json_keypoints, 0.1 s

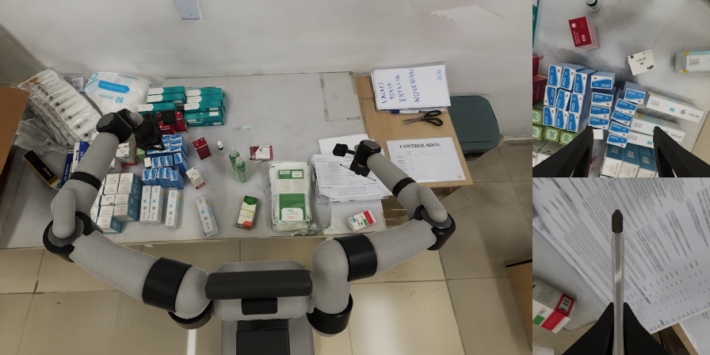R 430 -360 129, -4 -5 -100, 86 -50 -1, 7. L 475 326 298, 8 -25 -97, -95 -30 0, 47. Camera -41 -17 1161, 40 0 -91, -2 -100 -1
{"right": {"points": [433.7, -354.2, 249.1, 417.9, -353.1, 129.4, 441.1, -366.5, 129.2]}, "left": {"points": [465.9, 355.9, 413.7, 443.3, 316.4, 297.7, 507.3, 336.3, 297.8]}}

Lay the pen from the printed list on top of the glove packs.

{"right": {"points": [441.1, -329.6, 249.6, 432.2, -324.6, 129.6, 450.0, -335.0, 129.6]}, "left": {"points": [465.8, 355.9, 413.6, 442.5, 316.2, 297.6, 508.0, 336.6, 297.8]}}
